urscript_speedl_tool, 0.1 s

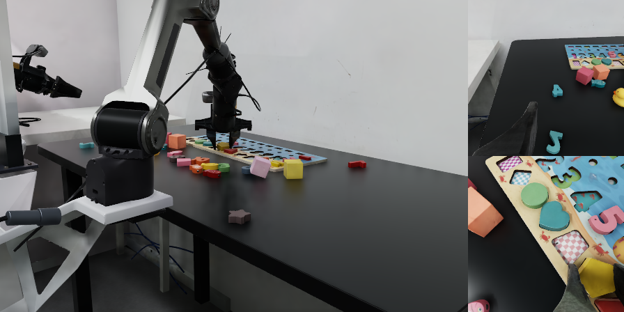R -29 236 1160, -4 81 58, 100 1 5, 33. L -429 98 1178, 76 33 56, 59 2 -81, 100. Camera 261, 0 23 97, 100 0 0

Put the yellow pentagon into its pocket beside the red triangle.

speedl(in_tool([-0.008, 0.000, 0.005, 0.00, 0.00, 0.00]), a=5) # right
rq_move(183) # right
speedl(in_tool([0.000, 0.000, 0.000, 0.00, 0.00, 0.00]), a=5) # left
rq_move(0) # left
